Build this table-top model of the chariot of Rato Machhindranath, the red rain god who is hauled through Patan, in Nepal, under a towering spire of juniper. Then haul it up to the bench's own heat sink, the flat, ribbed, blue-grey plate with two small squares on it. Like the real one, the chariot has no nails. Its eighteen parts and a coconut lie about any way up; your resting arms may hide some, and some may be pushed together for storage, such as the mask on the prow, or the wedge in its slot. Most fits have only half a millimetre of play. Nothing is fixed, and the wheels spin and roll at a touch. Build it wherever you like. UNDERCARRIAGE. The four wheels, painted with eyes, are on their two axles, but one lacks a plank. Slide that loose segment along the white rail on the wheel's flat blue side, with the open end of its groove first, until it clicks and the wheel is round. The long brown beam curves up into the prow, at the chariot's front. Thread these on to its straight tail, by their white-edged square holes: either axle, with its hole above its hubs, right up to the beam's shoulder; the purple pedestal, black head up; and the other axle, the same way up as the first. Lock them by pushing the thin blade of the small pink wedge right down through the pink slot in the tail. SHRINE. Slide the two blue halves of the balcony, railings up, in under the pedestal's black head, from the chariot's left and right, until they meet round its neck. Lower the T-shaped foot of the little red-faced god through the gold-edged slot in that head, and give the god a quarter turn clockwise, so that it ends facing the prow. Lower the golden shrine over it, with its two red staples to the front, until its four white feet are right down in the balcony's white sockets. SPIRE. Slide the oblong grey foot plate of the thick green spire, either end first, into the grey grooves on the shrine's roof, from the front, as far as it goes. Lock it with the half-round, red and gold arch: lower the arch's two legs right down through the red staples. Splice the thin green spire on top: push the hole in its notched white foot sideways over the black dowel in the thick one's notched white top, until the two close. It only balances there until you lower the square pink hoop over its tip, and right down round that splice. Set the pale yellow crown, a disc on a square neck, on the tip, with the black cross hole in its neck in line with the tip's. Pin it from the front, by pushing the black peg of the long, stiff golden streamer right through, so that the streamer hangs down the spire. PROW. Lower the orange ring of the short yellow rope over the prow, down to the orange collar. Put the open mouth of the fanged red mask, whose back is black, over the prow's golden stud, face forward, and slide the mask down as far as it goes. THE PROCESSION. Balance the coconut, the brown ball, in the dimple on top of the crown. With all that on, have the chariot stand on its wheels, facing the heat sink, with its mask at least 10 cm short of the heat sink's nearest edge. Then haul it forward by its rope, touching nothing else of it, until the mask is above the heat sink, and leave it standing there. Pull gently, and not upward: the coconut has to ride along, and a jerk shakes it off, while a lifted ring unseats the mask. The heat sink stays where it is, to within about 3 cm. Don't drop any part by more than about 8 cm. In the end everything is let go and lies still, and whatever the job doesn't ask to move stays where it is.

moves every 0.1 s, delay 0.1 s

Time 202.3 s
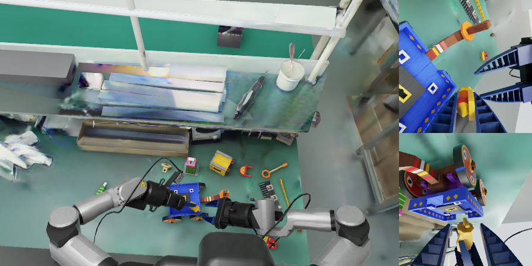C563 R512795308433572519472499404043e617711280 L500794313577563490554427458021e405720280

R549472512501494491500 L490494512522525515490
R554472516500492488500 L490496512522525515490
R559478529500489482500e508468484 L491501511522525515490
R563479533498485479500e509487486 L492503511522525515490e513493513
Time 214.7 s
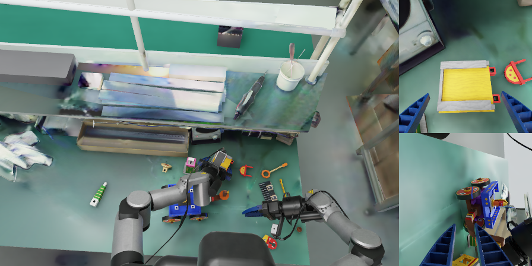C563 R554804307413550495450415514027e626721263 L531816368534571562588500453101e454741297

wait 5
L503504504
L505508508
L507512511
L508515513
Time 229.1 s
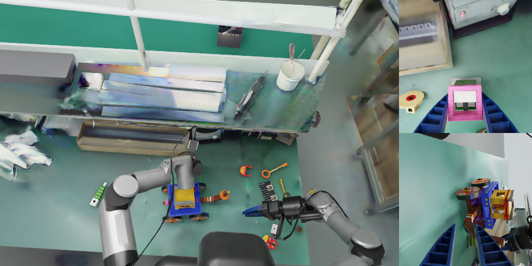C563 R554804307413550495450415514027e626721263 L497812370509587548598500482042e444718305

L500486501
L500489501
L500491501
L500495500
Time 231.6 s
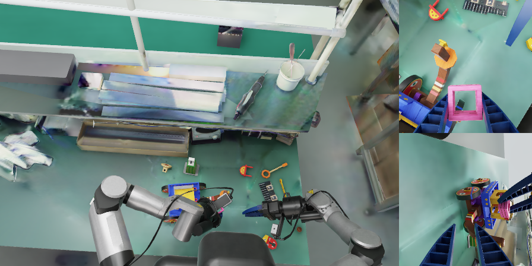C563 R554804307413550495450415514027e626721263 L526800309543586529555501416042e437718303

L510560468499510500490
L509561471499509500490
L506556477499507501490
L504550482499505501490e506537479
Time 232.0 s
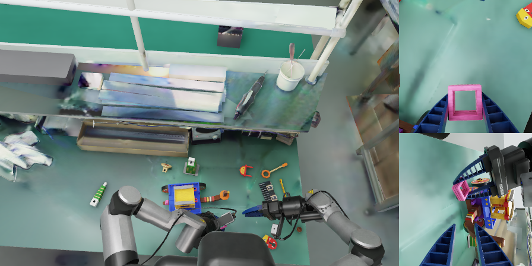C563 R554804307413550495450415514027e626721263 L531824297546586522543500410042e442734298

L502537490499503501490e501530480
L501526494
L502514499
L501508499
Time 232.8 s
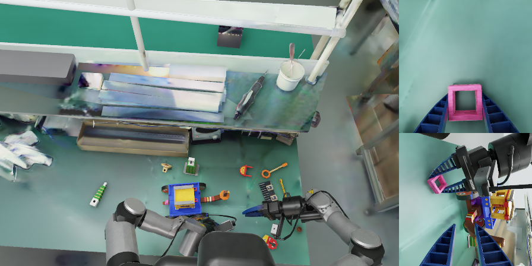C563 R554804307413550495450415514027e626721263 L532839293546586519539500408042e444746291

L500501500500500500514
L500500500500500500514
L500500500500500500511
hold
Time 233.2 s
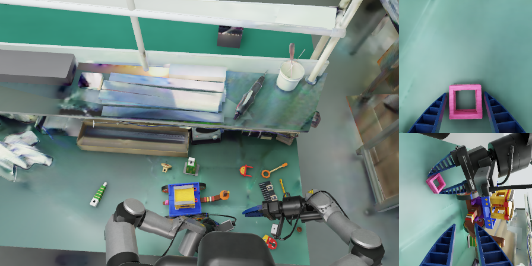C563 R554804307413550495450415514027e626721263 L532839293546586519539500408053e444746291

hold
hold
hold
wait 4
L497495499500500500514
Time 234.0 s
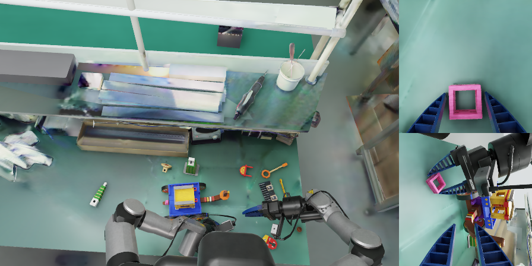C563 R554804307413550495450415514027e626721263 L532839293546586519539500408054e443746291

L495491498500500500514
L491481497500500499509
L487472496
L489463500501499500500
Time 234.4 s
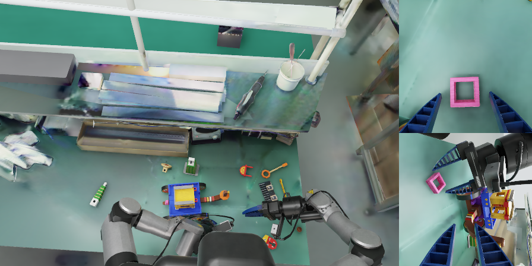C563 R554804307413550495450415514027e626721263 L529834292546586519539499408068e440743292

L494457505501497500500e487483507
L504448516500495499500e495479511
L510444524500492499500
L513440534502490499500
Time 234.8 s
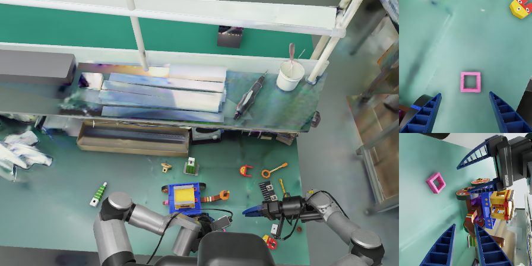C563 R554804307413550495450415514027e626721263 L527816295544587522545499411068e436735295

L512441537501489499500
L509443543501487499500
L507445546501486499500
L501453551501483499500
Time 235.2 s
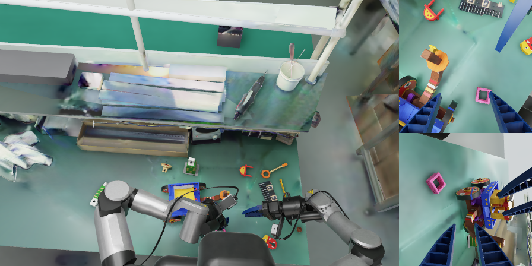C563 R554804307413550495450415514027e626721263 L530794310540587529560499420068e439723302

L497459556501481499500
L487476558501480500500
L481488560501479500500
L472509556500479501500e495510497
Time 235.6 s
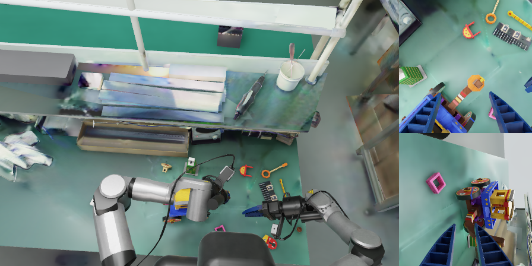C563 R554804307413550495450415514027e626721263 L526781332531587539579499439068e440716304

L469522552500480500500e494518494
L466538542499482500500
L466543537500484500500
L466549531499486500500
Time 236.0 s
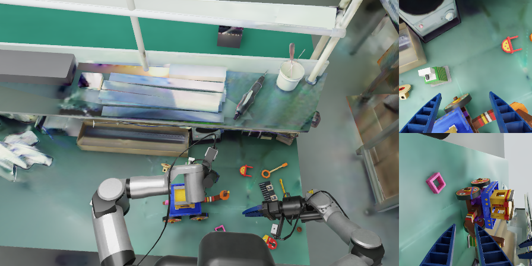C563 R554804307413550495450415514027e626721263 L513790352519586546593499463068e438721302

L467551527499488500500
L471547521500490501500
L475543515500492501500
L485530509499495500500
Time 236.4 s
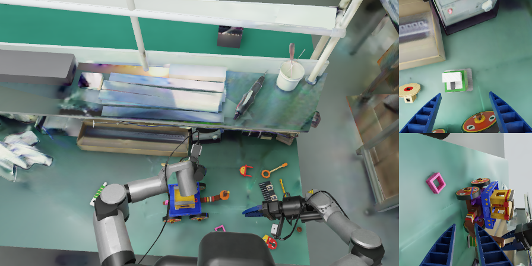C563 R554804307413550495450415514027e626721263 L499811364511587549598500479068e437729299

L489520505499497500500
L498509502e501509496
L500504500e501507497
L502500500
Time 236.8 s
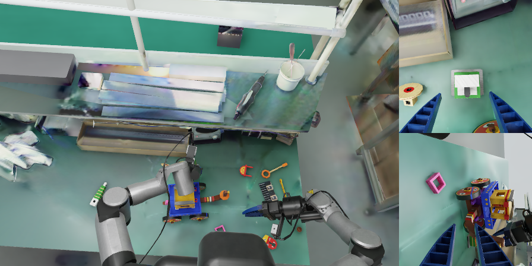C563 R554804307413550495450415514027e626721263 L496816365509587548598500482068e438733298

hold
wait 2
L502506503
L503511505
L504517507
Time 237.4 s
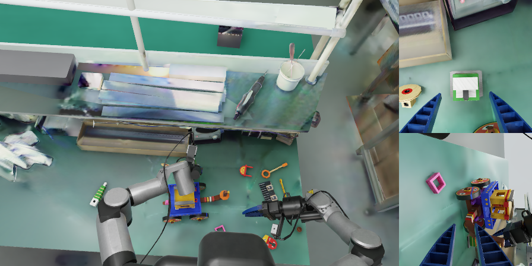C563 R554804307413550495450415514027e626721263 L496817366510587549598499482068e439734297

L503520509
L502516507
L501512505
L502506502
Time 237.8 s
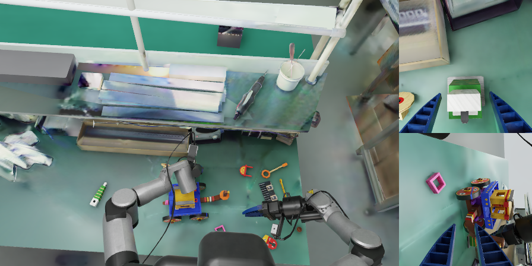C563 R554804307413550495450415514027e626721263 L497824369509587549598500482068e444737297

L501503500
hold
hold
hold
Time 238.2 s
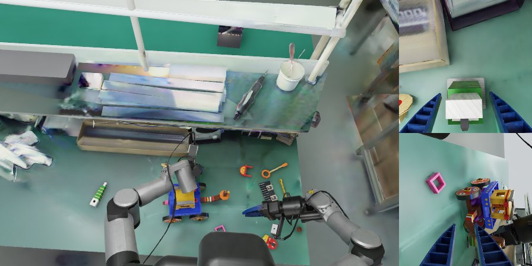C563 R554804307413550495450415514027e626721263 L497825370509587549598500482068e445737297

L501500499500500500460
L501500499500500500460
L501500500500500500473
L500500500500500500487
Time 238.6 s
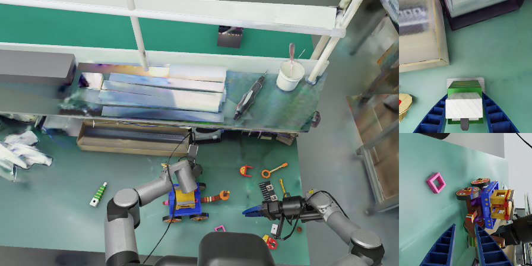C563 R554804307413550495450415514027e626721263 L497825369509587549598499482042e445737297

L500500500500500500487
L500500500500500500487
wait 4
R508500503495503499513 L500493500
R517499507490506499513 L500485500
R527498516480512499508 L501467499
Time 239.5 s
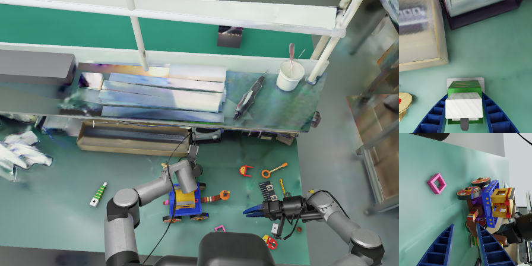C563 R556804307414550494450416520035e626721264 L498823369509587548598500482042e444736298

R531497521472516498500 L502452497
R522497525469518498500 L506439491502498499490
R511497526468519498500 L508434486501496499490
R491497525467518498500 L512433480501497499490
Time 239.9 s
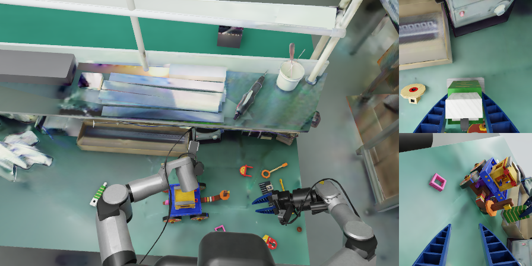C563 R566802315414550494458435564039e622721270 L498805365508587548599500484042e439729300

R477496524467518498500 L512433478502496500490e499483506
R460495522469517498500e485502518 L514436472501495500490e506486506
R452497521471516498500e484502517 L518439468501495498490
R448494517478512500500 L521451460501494499490
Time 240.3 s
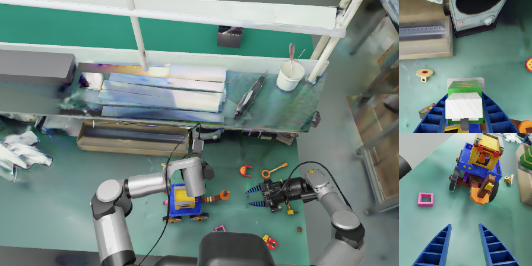C563 R556802324415552493479477595039e615722278 L503779354503587549600500492042e439721303

R454496512483509500500 L522464453501492500490
R469497506489505500500 L524491450501493500490e531490507
R480498502495502500500 L523511452501494499490e532497504
R492499502 L510525464500496501490
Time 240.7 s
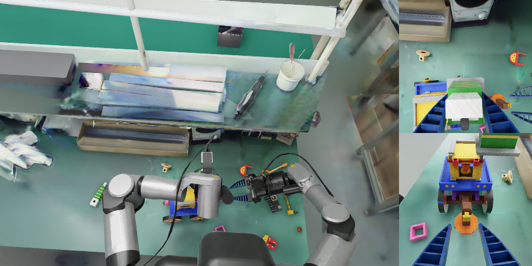C563 R540801328414551492490499600039e610722283 L512770335498587550600499505042e449717306

R496499500 L504527476500497501490
L496521488e501498501
L494512494e496487503
L494502502
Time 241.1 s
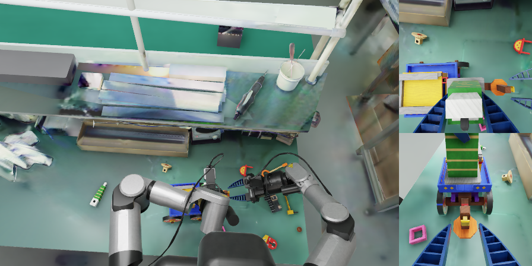C563 R539800328414551492491500600039e610722283 L513779326496587549600500509042e454719306

L498500501
hold
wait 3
R496502500
R492505499
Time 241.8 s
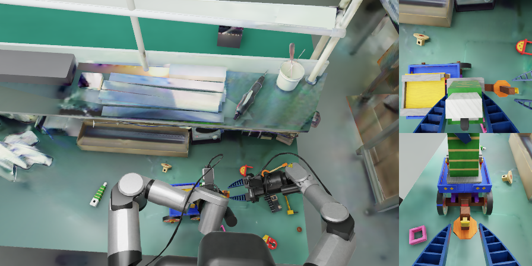C563 R538800328414551492491500600039e609722283 L512780326495587550600500509042e453717306

R486508498
R483510498
R486509497
R491507497
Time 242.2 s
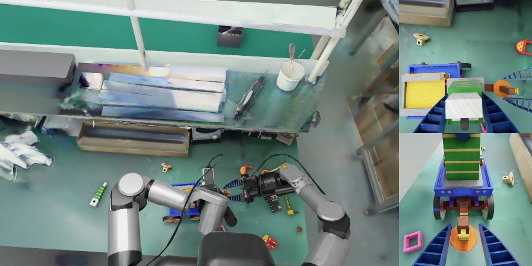C563 R533803328414550493491499600039e607724284 L512780327495587550600500509042e453717306

R496505498
R499503498
R501502499
R502502499
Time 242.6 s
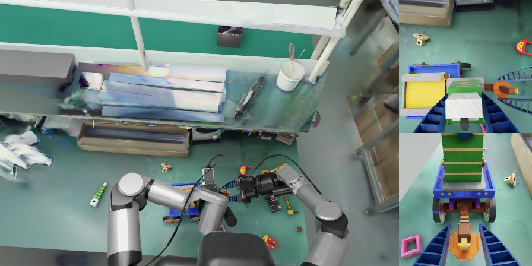C563 R531804328414550492491499600039e606725285 L512780327495587550600500509042e453717306

R502502499
hold
hold
R501500500500500500469
R500500500500500500468
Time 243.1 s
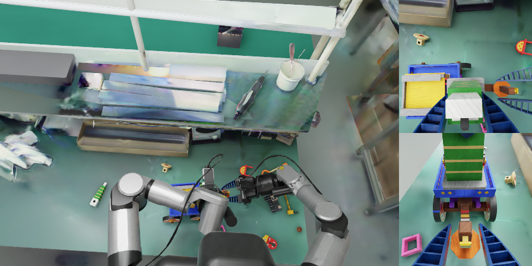C563 R531805327414551492491500600034e606725284 L512780327495587550600500509042e453717306

R500500500500500500480
R500500500500500500495
R500500500500500500495
R500500500500500500495
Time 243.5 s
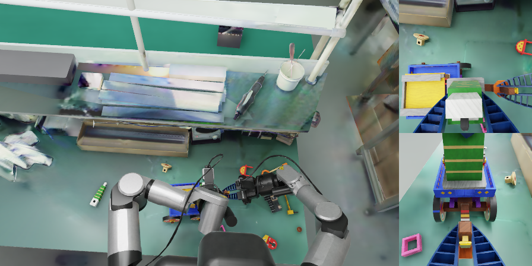C563 R531805327414551492491500600014e606725284 L512780327495587550600500509042e453717306

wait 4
L500500501
L500500501500500499490
L497501501e495485502
L494503500e493480503
L490501501
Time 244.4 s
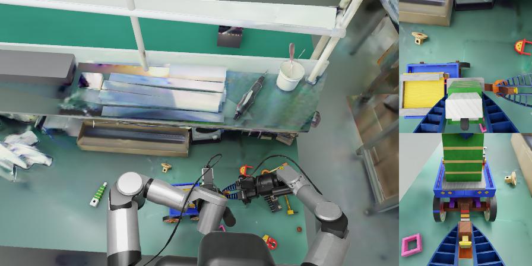C563 R531805327414551492491500600014e606725284 L511780327497587549600499509042e451714307

L490501500
L492501500
L494501500e496482501
L497501500e498483502
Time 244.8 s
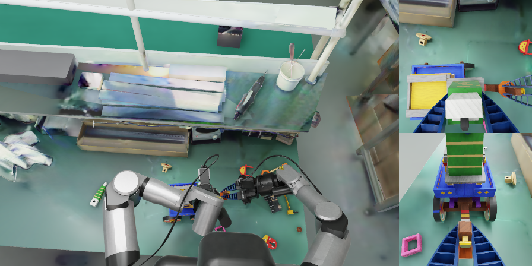C563 R531805327414551492491500600014e606725284 L509780326497587549600499509042e449711307

L498499502
hold
hold
L496501500500500499490
L493500501499499499490
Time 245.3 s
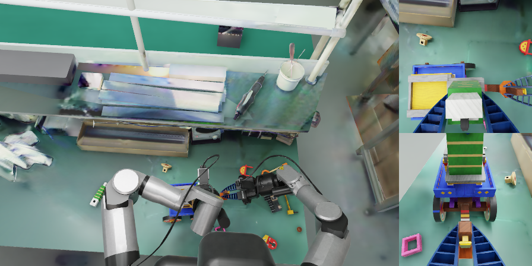C563 R531805327414551492491500600014e606725284 L508780327497587550600499509042e448707307

L486501500
L482500499e483488498
L479501499e481486497
L477500500
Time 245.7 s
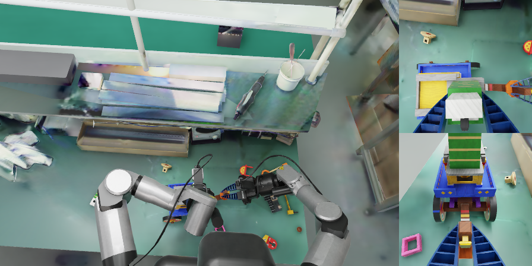C563 R531805327414551492491500600014e606725284 L502780326497587549600498510042e443705306

L477501499
L478501499
L480501499
L481501499
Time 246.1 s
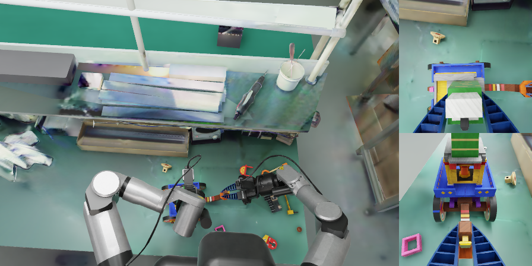C563 R531805327414551492491500600014e606725284 L494780326497587549600498510042e435702304

L487501499
L492501499
L497501500
hold
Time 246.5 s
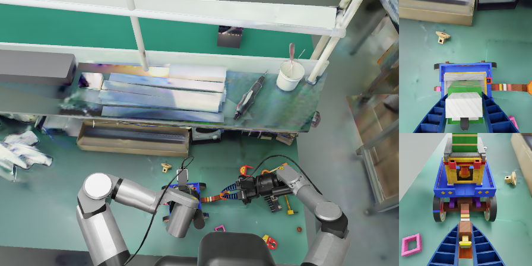C563 R531805327414551492491500600014e606725284 L489780325497587549600498510042e431702302

hold
hold
hold
L499500500
L500500501
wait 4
R500500500500500500514 L500500500500500499514
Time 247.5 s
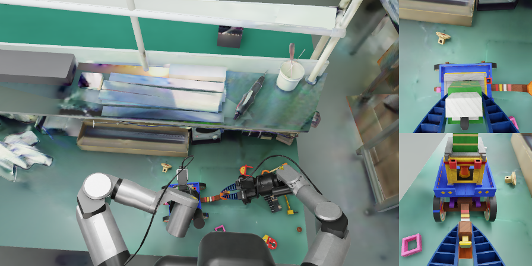C563 R531805327414551492491500600014e606725284 L489780325497587549600498510042e430702302

R500500500500500500514 L500500500500500499514
R500500500500500500510 L500500500501500500511
L502499500
L502499499
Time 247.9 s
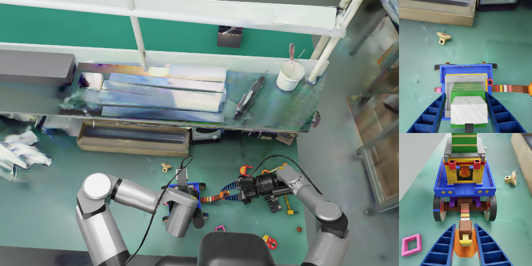C563 R531805327414551492491500600027e606725284 L489781326497587549599498510054e430702302

hold
hold
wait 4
R504497501500500500532 L500495497
R509495501500500500532 L500490495
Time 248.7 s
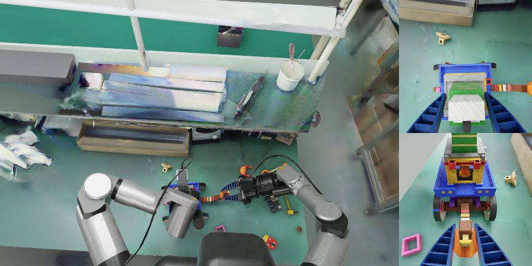C563 R531804327414551492491500600033e607724284 L489780325497587550600498510054e430701302

R518489502500501500520 L501481489
R525484503 L501473485
R533486507503498498500 L504471480497507499500
R537490509505495495500 L506472478494513498500
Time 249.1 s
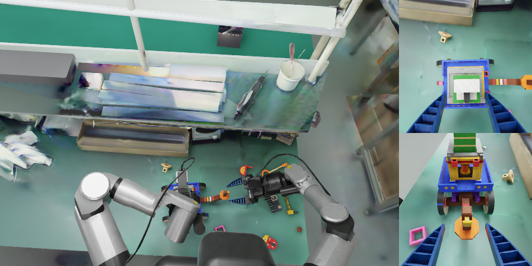C563 R540801328414551492490500600058e609722283 L490772320498587549600498508054e430697301

R545502516511491487500 L511475477491521495500e470476481
R549511521515487482500 L516477476489528492500
R545516525518484479500 L517475481491530488500
R540519526520483477500 L518473486493530484500
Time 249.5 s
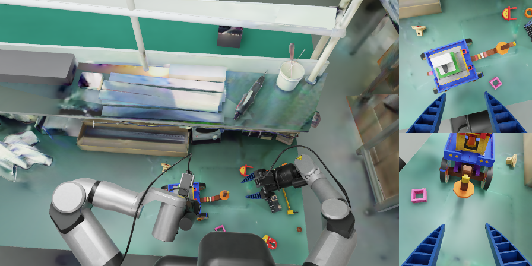C563 R558803334428568489473486595058e608717286 L496762310520592533596489473054e418688293

R532519525520482477500 L510473500497528480500
R527518523519482477500e500488503 L503473511501525477500
R518518523520481477500e501488502 L487482528507518476500e461503446
R509517524520481478500 L475489541512514475500e468504449
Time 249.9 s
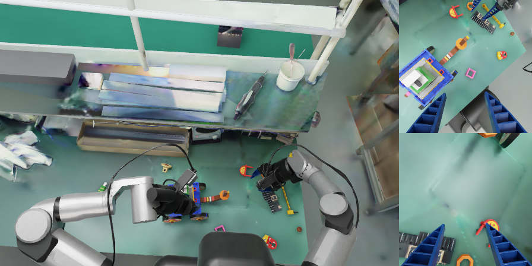C563 R572813344457590498443475578058e606712289 L500752309553583517571466439054e402687276

R500518521519481477500 L456508548515506480500e475501451
R496519521519481477500 L443521553518501483500e481499457
R486519519519479478500e479497514 L430537548519495490500e486497462
R482519518518479477500e473506514 L420549543520491495500e489497467
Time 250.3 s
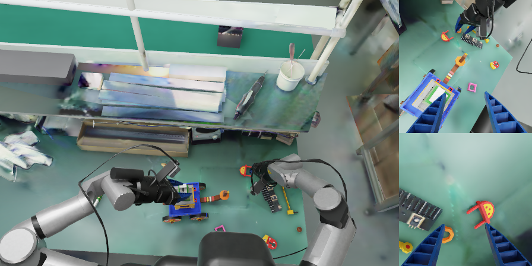C563 R575820354487597519418479554058e601708293 L491752320572567520555462426054e395688263

R472520519519480478500 L413560532519487501500e491497471
R464520520519479477500e463528511 L407567524517485508500e488513465
R472514511512485485500e478526504 L426555513512488507500e488523466
R476511505508492492500e487524499 L423558502512489510500e486533456
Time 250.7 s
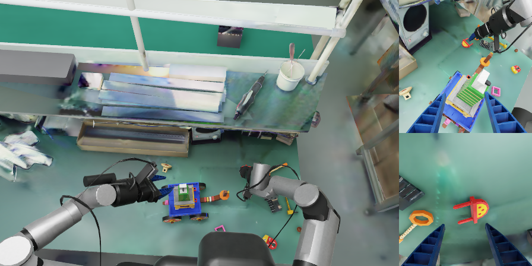C563 R568827362507591541404495529058e591713296 L475763327572560535559472424054e392690255

R484508504506495494500 L413566495513487512500e486542442
R489506502503497497500 L406570486512486516500e489540434
R496503500 L404570477510485518500e493536429
Re508512493 L421556476507487516500e498526441
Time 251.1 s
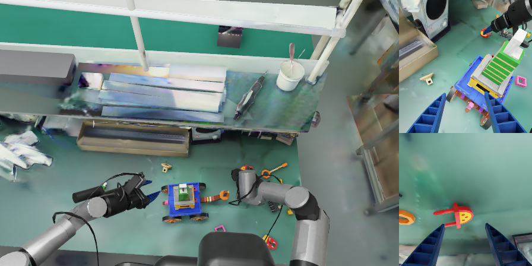C563 R562829363510587548402500522058e587720296 L457780326563562548567488427054e389700244

Re510514492 L451537478503491510500e502515461
L484513491501497503500
L496504497
L499500500
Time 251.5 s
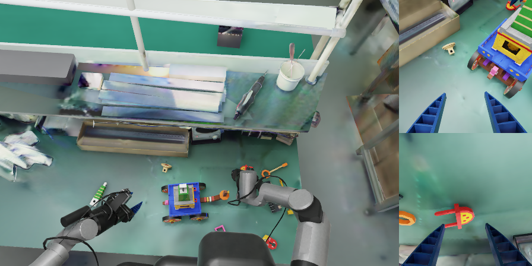C563 R562830363511587548402500522058e589722294 L440792320550566556574500433054e389707230

hold
hold
R502500500
hold
